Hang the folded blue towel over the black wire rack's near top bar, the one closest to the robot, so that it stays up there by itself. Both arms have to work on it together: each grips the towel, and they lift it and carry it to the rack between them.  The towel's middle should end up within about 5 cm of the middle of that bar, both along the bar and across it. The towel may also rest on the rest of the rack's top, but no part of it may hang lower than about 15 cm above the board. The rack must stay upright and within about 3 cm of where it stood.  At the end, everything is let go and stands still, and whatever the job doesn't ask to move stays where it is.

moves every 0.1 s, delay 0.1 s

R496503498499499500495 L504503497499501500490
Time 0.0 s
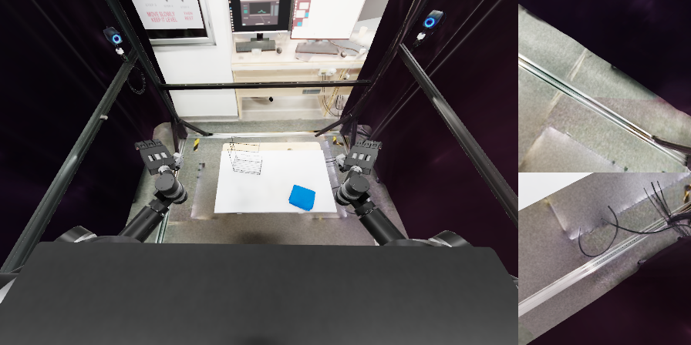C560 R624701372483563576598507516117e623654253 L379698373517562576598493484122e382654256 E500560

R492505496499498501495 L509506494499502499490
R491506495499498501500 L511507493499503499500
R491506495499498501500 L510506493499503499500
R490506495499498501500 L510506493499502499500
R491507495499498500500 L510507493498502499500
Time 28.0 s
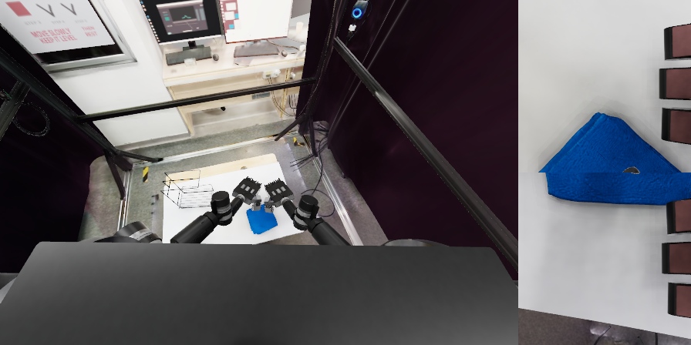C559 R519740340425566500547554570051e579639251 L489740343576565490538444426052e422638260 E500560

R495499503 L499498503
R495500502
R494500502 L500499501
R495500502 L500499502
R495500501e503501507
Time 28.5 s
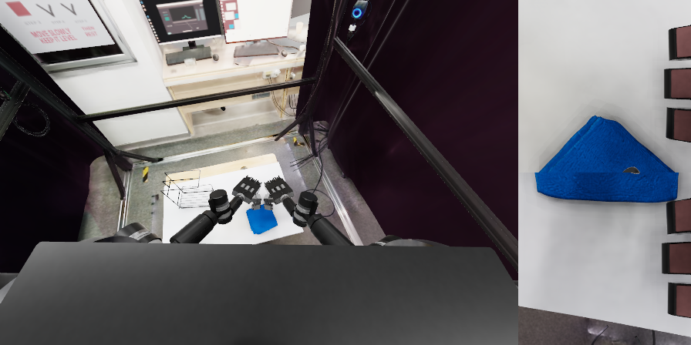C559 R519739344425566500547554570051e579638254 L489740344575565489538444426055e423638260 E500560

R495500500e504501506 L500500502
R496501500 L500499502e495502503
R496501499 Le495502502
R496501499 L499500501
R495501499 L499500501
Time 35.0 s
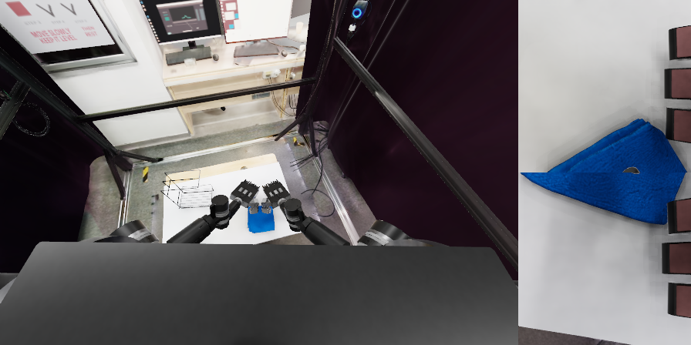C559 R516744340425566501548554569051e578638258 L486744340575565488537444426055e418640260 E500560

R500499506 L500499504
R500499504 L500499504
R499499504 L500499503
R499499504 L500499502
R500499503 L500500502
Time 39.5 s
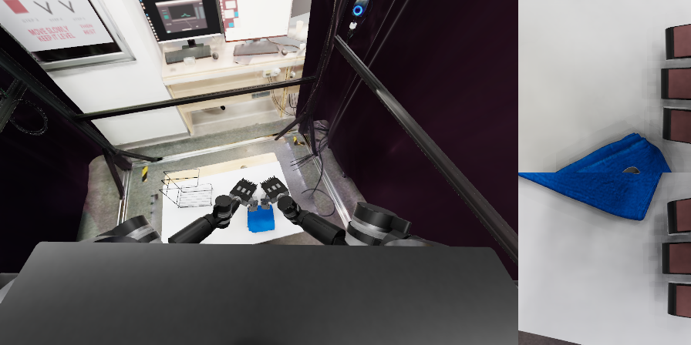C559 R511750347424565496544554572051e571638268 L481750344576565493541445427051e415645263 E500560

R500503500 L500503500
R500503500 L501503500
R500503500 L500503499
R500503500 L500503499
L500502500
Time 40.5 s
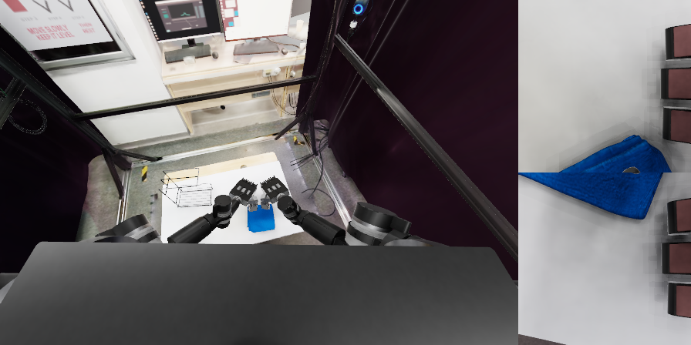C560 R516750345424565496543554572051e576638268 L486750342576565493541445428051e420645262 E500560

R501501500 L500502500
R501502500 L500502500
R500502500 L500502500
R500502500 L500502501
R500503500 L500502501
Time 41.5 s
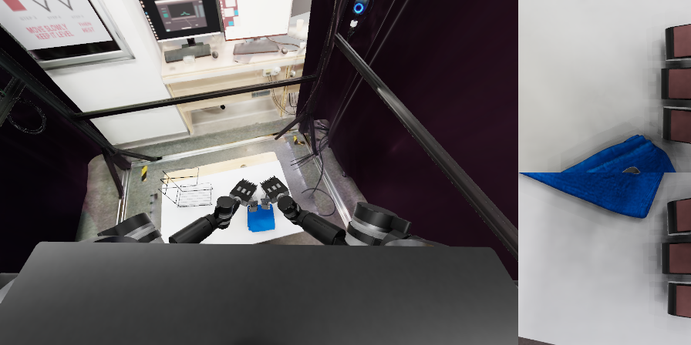C559 R515749349424565496543554572051e576637271 L485749345576565493541445428051e420643266 E500560

R500500500
hold
hold
hold
Re496497501
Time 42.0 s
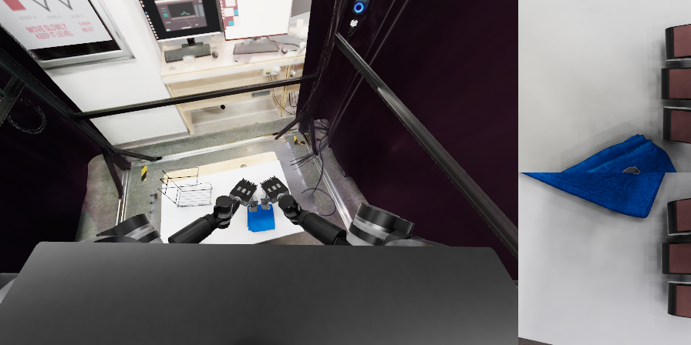C559 R515748348424565496543554572051e576637270 L485749345576565493541445428051e419644266 E500560

Re496497501
hold
hold
hold
hold
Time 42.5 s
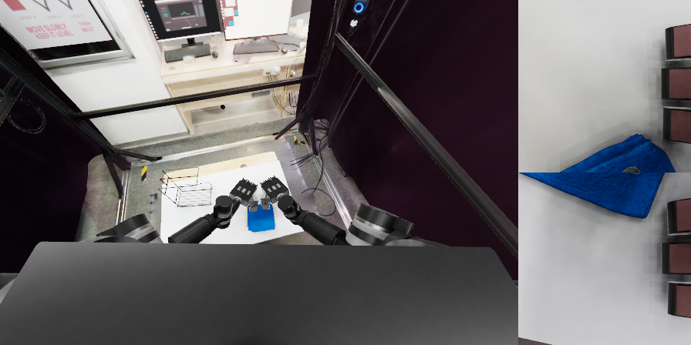C559 R515748349424565496543554572051e576637270 L486749345576565493541445428051e419644266 E500560

hold
hold
hold
R500502497 L500501498
R501503495 L501502496
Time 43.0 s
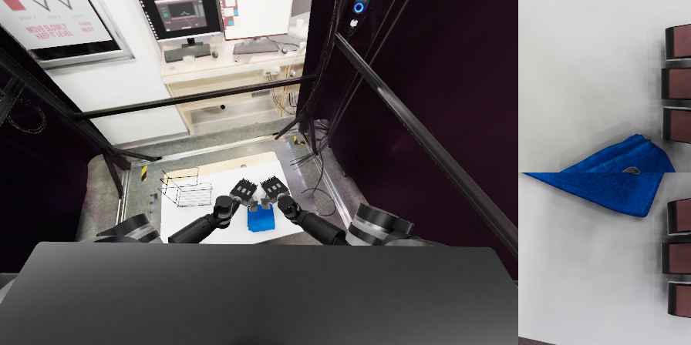C559 R515748348424565496543554572051e576638269 L486749345576565493541445428051e419644265 E500560

R501502491 L501502491
R502501487 L502500487
R501501488 L501501489
R502499489 L501499489
R502497488 L501496487
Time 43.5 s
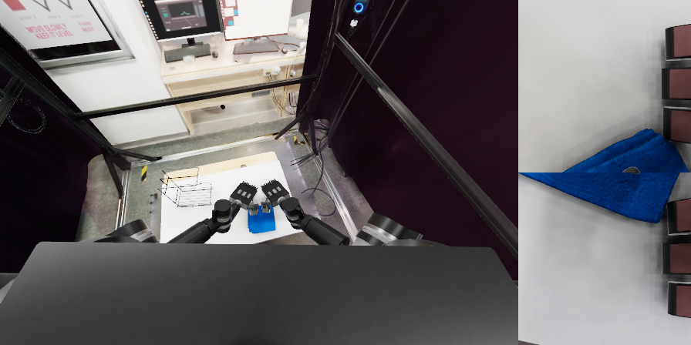C559 R516749343425566496543554572051e580641263 L486749340575565493541445427051e417646261 E500560

R501498491 L501498490
R501496489 L501496490
R502493486 L502492487
R502492483 L502491484
R501490483 L502490483
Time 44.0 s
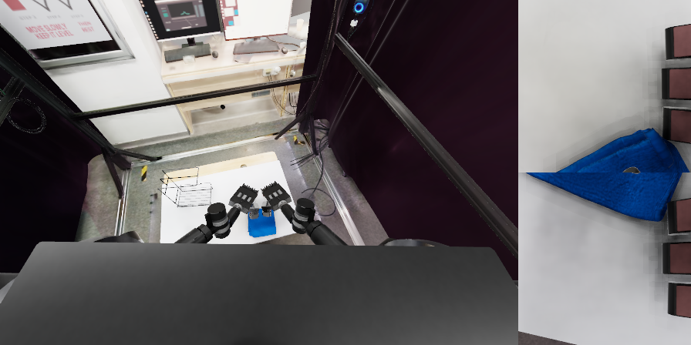C559 R517745337426567496543553573051e582644251 L487745334575566493541445427051e414648253 E500560

R501490481498502502500e519502484 L502491483
R502487483e535512488 L502487483
R502493484 L501493487e491504491
R501497491 L501497492e493502497
R501498495 L501497495
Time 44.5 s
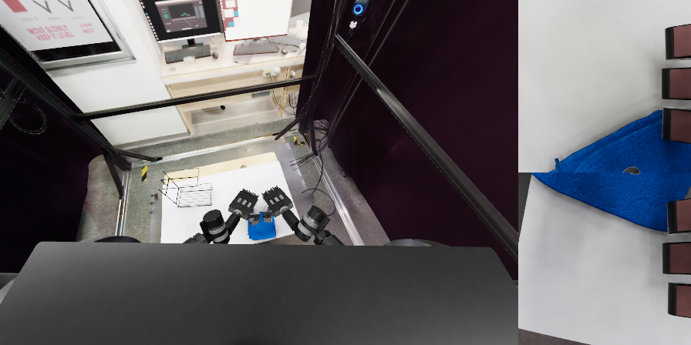C560 R518744326424565496543554572051e589650240 L488744323576565493541445428051e411651243 E500560

R501498495 L501497495
R501498496 L500498496
R501498497 L500499496
R500498497 L501498496
R500498497 L501498497
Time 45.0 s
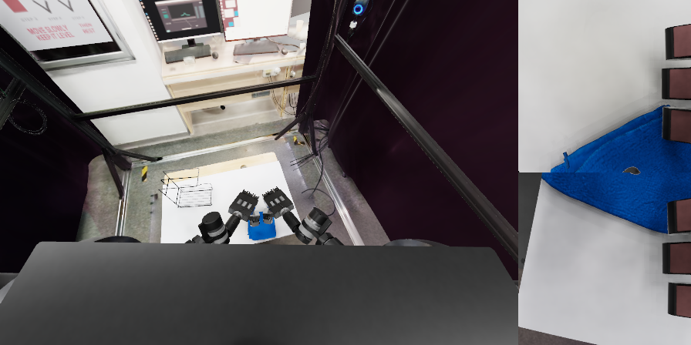C560 R518743324424565496543554572051e591650238 L489743321576565493541445428051e410652241 E500560

R501499497 L500499498
R501500497 L500499498
R500499498 L500499498
R500499498 L500499498
R501499498 L500499498
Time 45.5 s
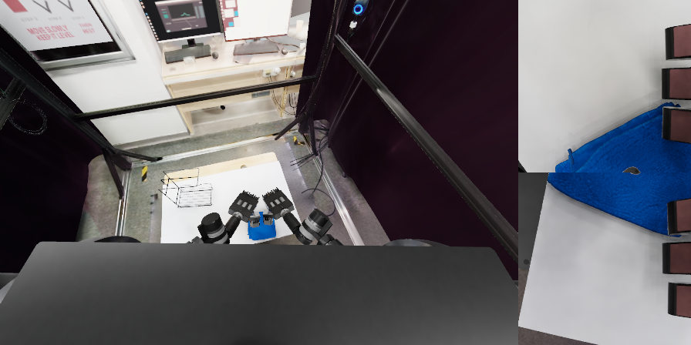C560 R518742323424565496543554572051e592651236 L489742319576565493541445428051e410652240 E500560

R501499498 L500499497
R500499498 L500500497
R500499497 L500500498
R500499497 L501499498
R501500498 L501499498
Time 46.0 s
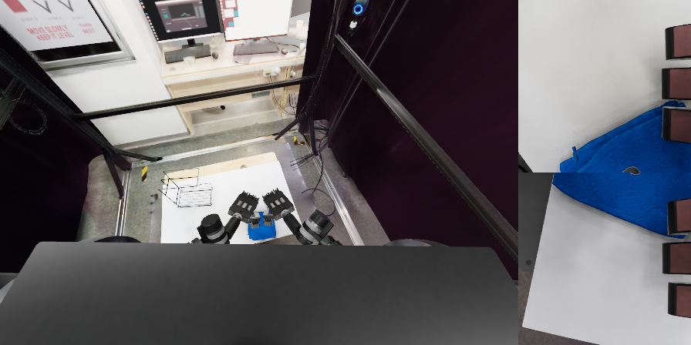C560 R519742321424565496543554572051e593651235 L489742318576565493541445428051e410652239 E500560

R501500498 L500499498
R500499498 L500499497
R500499498 L500499498
hold
hold
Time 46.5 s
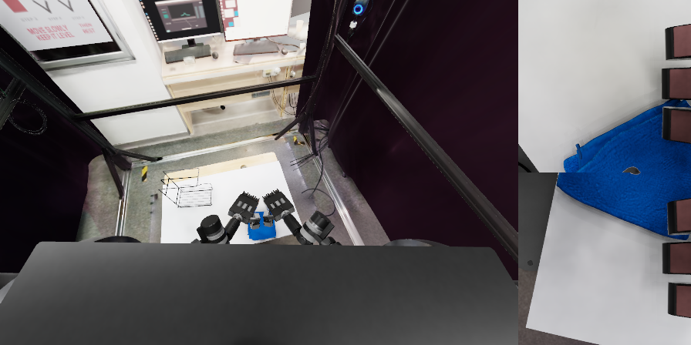C560 R519742320424565496543554572051e592651234 L489742317576565493541445428051e410652238 E500560

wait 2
R499505501500501500500 L500506502500501500500
R498511502499502500500 L499511504500502500500
R497512501499503500500 L499512505500503500500
R497508501 L500509504
R496509500 L500509503
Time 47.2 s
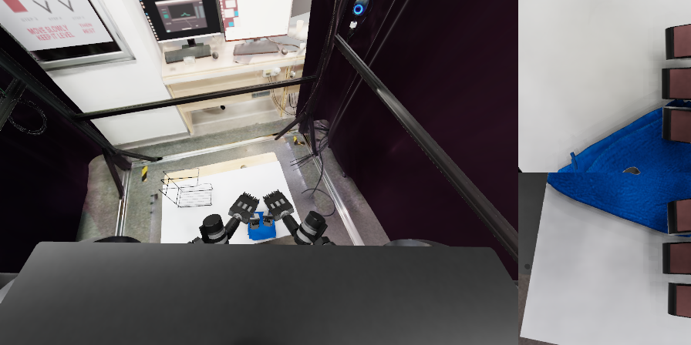C560 R518746321424565498545555570051e585648234 L489746319576565491539444427051e410652241 E500560

R498512502 L501512503
R501507503 L501507502
R501504502 L500504501
R500505500 L500505500
R500503507 L500503507
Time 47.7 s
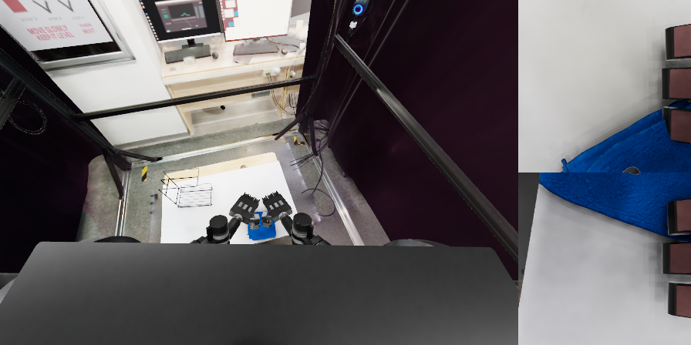C560 R517750321424565498545555570051e584648239 L489751319576565491539444427051e413651244 E500560

R499501513 L499500513
R499499514 L499499514
R499499514 L499499514
R499500509 L499499509
R499499509 L499499509
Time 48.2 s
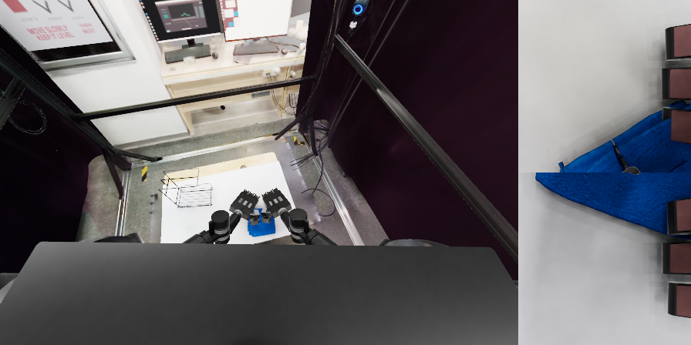C560 R517751327424565498546555570051e583647247 L488751325575565491539444427051e415650249 E500560

R499499512 L499500513
R499499514e500497518 L499499515
R499500514e499496519 L499499514
R500499510 L500499509
R499493508 L500493507
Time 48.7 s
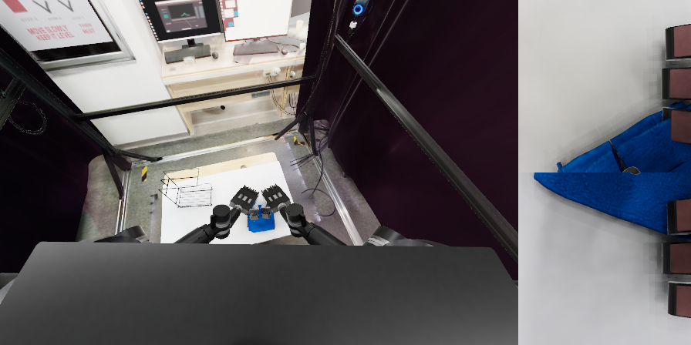C560 R517751333424565498546555570051e583646254 L488751331576565491539444427051e416648254 E500560

R499488508 L499488508
R499491509 L499492510
R499497509 L499497509
R500499509 L498498509
R500499508 L499498508
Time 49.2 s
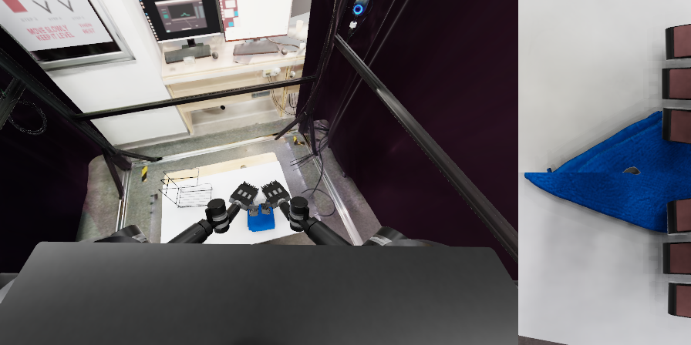C560 R516748338424565498546555570051e582644255 L487748336575565491539444426051e415648256 E500560

R500498508 L499498508
R500498507 L499499507e497498509
R500499505 L499499505
R500500504 L499499505
R500500505 L500500505
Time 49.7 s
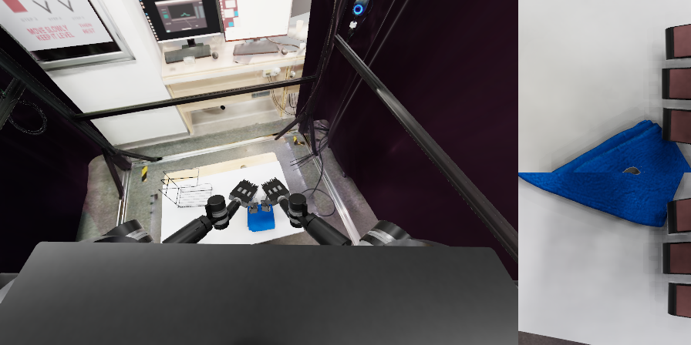C560 R516747342424565498546555570051e581643259 L487748339576565491539444427051e415647259 E500560

R500500505 L500500505
R500500504 L500500504
R500501504 L500501504
R500501503 L499501503
R500500503 L499500503
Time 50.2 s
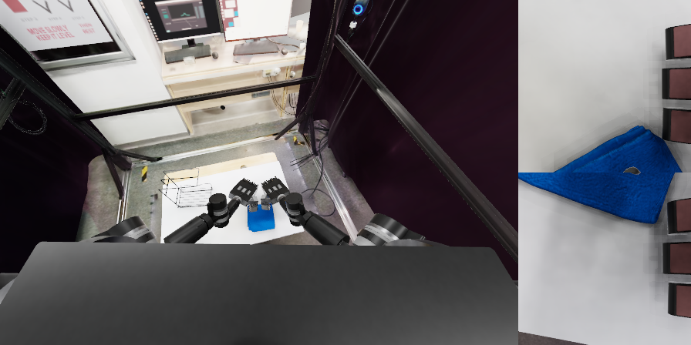C560 R516748344424565498545555570051e580642262 L487748342576565491539444427051e416646261 E500560

R499500503 L500500503
R500500503e503499506 L500500503
R500500502e503500505 L500500502
R500500503 L500499502
R500500503 L500499503
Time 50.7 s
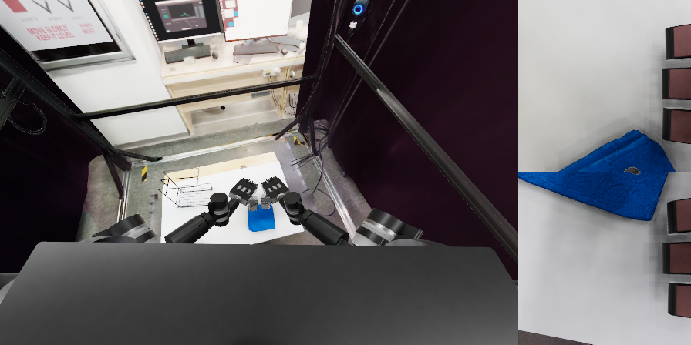C560 R516748345424565498545555570051e580641265 L486748343575565491539444427051e417646263 E500560

R500500503 L500500503
R500500502 L500500502
R500499502 L500500502
R500500502 L500500503
R500500502 L500500503
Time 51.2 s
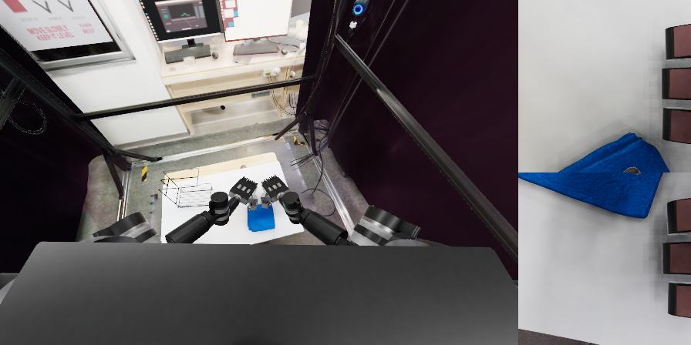C560 R516748346424565498546555570051e579640266 L486749344576565491539444427051e417645264 E500560

R500500502
hold
hold
hold
hold
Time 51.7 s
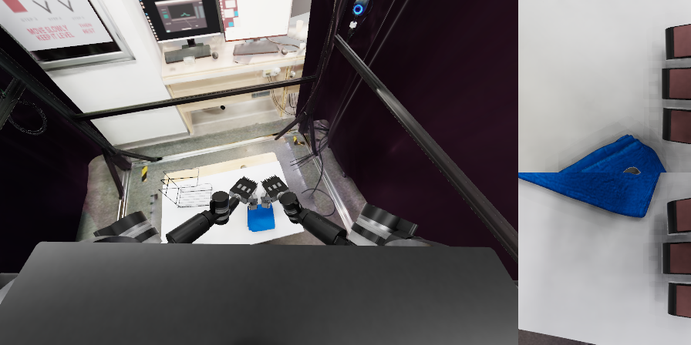C560 R516749347424565498545555570051e577639267 L486749345575565491539444427051e418645265 E500560

R499501500 L500501499
R499503499500499500500 L500503498
R500503500 L500503498500499500500
R500502501 L500503499
R500501501501499500500 L500503499500499501500
R499502500 L500503498
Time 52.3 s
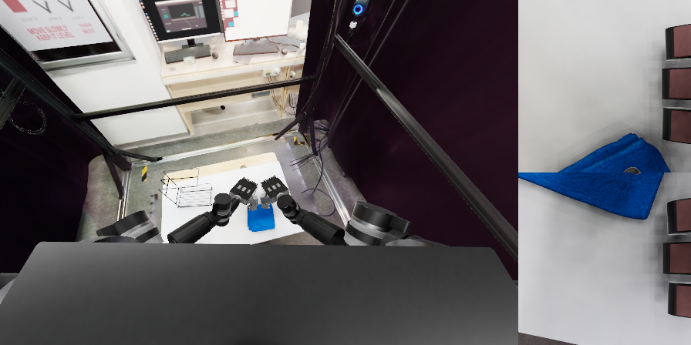C560 R516750346425566497544554571051e575638268 L486750344576565492540444427051e419645265 E500560

R500503501500499500500 L501502498
R500503501 L500503499
R500502501 L500503500
R500502501 L500503500
R500503501 L500502500
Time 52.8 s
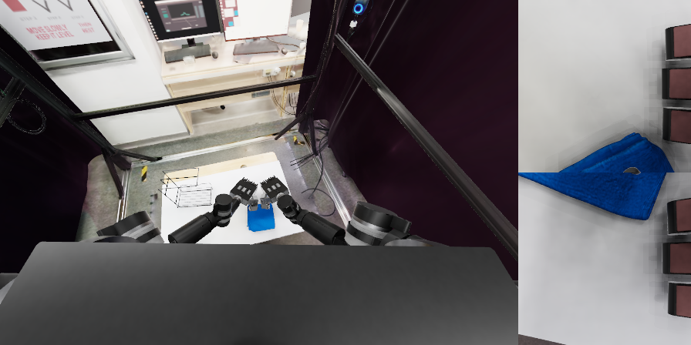C560 R516750346425566496543554572051e576638268 L486750343575565492541445427051e420645264 E500560

R500503501 L500503500
R500503501 L500504500
R500503500 L499503500
R500503500 L500503500
R500503500 L500503500
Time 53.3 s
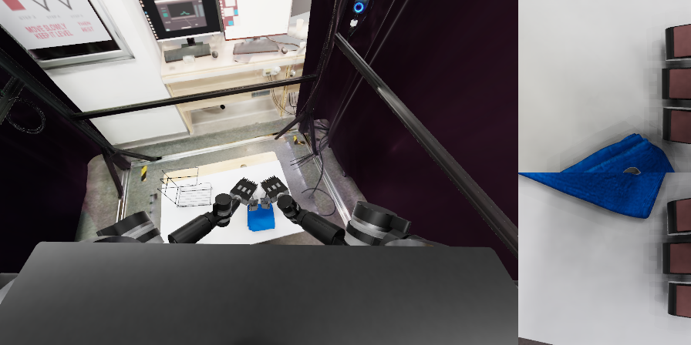C559 R515748349425566496544554572051e575636271 L486749347575565492540444427051e419643268 E500560

R500503500 L500503500
L500502500
hold
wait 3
R501501497 L500501497
R501502494 L500501495
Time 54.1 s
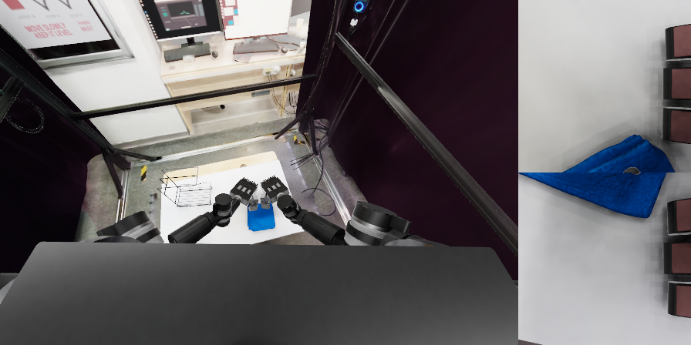C559 R515748349425566496544554572051e575637271 L486748346575565492540445427051e418643267 E500560

R500501490 L501501491
R501501487 L501501487
R502501490 L501501489
R502499490 L501499490
R502497488 L501496488
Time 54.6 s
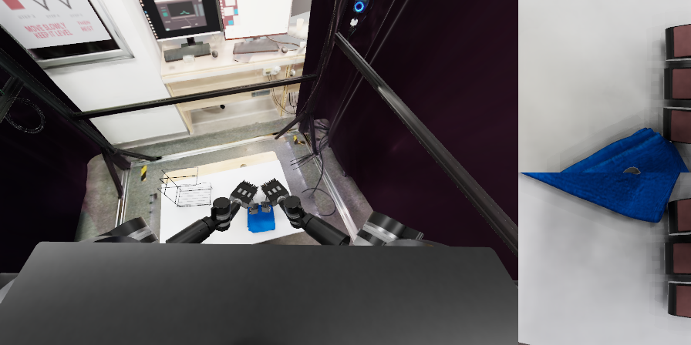C559 R516748344425566496544554572051e581641264 L486748342575566492540445427051e416645263 E500560

R501498491 L501498490
R501496490 L501496490
R501492486 L501492487
R502492483 L502492484
R502491482 L502491483
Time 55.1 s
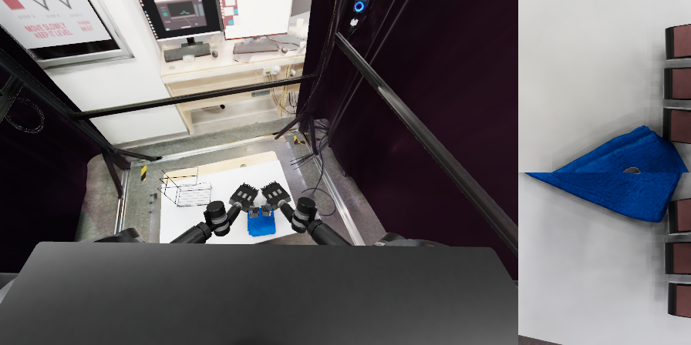C559 R516745338426567496544553573051e585645254 L487745335575566492540445427051e412648256 E500560

R501490483 L502490483
R502490483 L502490482
R502493487 L501493487
R501497492 L500497492
R500498495 L500498494
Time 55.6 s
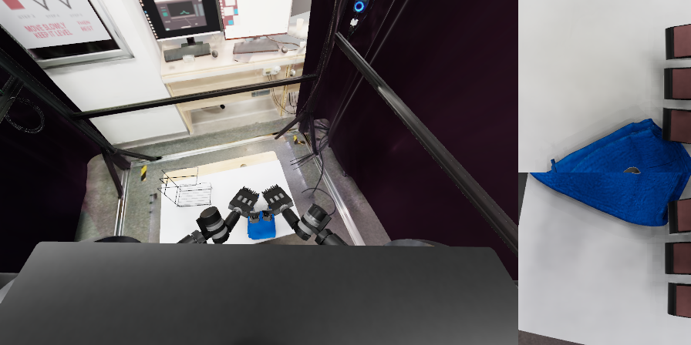C559 R517740330424565497544554572051e591649244 L488740327575565492540445427051e408650248 E500560

R501498495 L500498495
R501498496 L500499496
R501499496 L501499496
R500499496 L501499496
R500499497 L500499497
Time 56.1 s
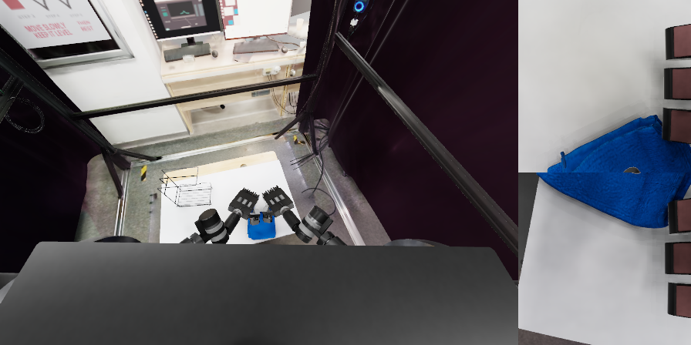C559 R517738328424565497544554572051e593650242 L488738325575565492540445427051e407651246 E500560

R501499497 L500499497
R501499497 L500500497
R500499498 L500500497
R500500498 L500500498
R500500498 L500500498
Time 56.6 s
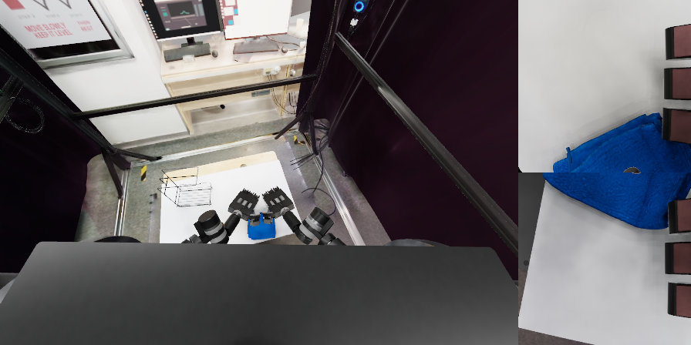C559 R517738326424565496544554572051e593650240 L488738324575565492540445427051e407651245 E500560

R500499498 L500500498
R501499498 L500500498
R501500498 L500500497
R500500498 L500500497
R500499498 L500500498
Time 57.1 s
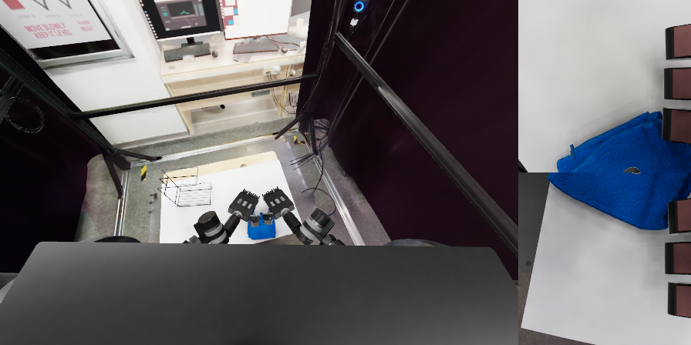C559 R517737325424565496544554572051e594650239 L488737323575565492540444427051e407651244 E500560

R501499498 L500500498
R501500498 L500499497
R500500498 L500500498
hold
hold
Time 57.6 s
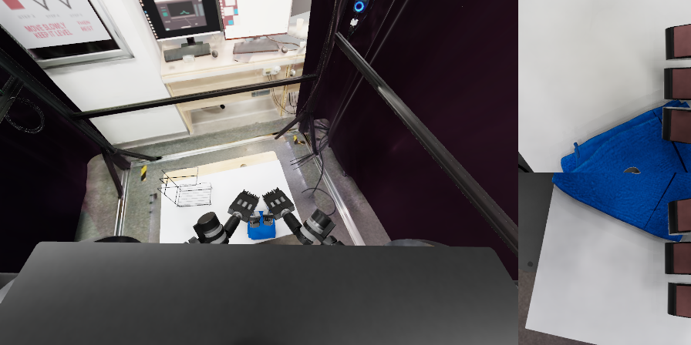C559 R518737324424565496544554572051e594650238 L488737322575565492540445427051e406651243 E500560

hold
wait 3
R500502505500501500500 L500502494
R499504509 L501504489500501500500
R499505510500502500500 L502505487
R500504509 L502504489500501500500
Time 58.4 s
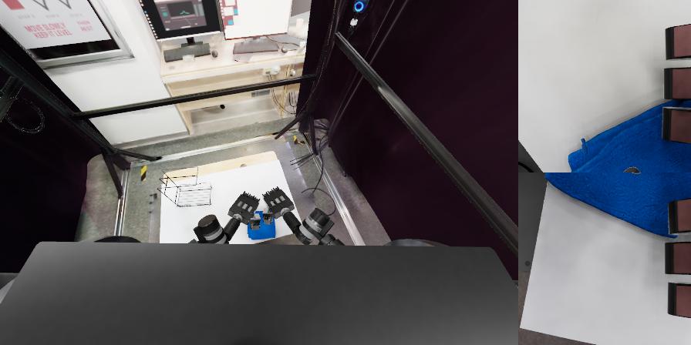C559 R518738326425566498545554571051e593650240 L489738319575565492540445427051e406651241 E500560

R499504508500501500500 L502504489500502500500
R499504510500502500500 L502504488
R499504510 L502505488500502500500
R499504508500501500500 L502504490
R499503508500502500500 L501504491
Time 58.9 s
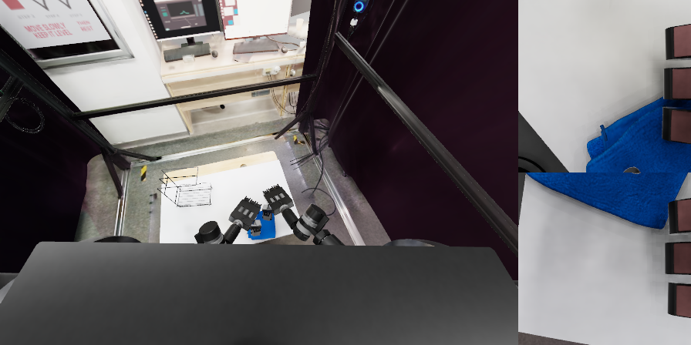C559 R518740331424566500547554570051e588648243 L490740312575565489537445426051e406651237 E500560

R499503508 L501504490500501500500
R499503507 L501503491
R499503506501501500500 L501503492500501500500
R499502506 L501503493
R499502505500501499500e503500510 L501503494
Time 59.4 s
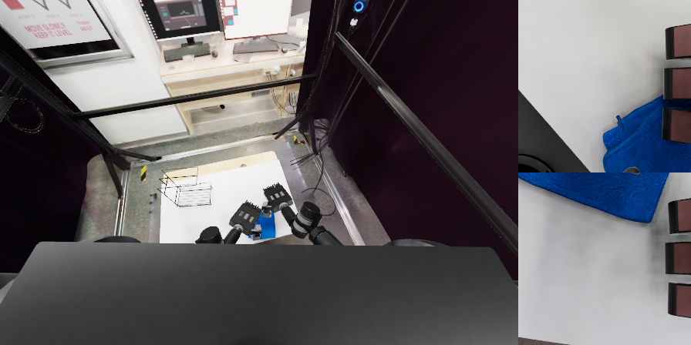C559 R517742335424565502549554569051e584646246 L490742308575565488536445425051e406651234 E500560

R500504503e504501510 L501503497
R501505502 L500503499
R500505500 L500504500
R500504500 L500503500
R500504500 L500502500
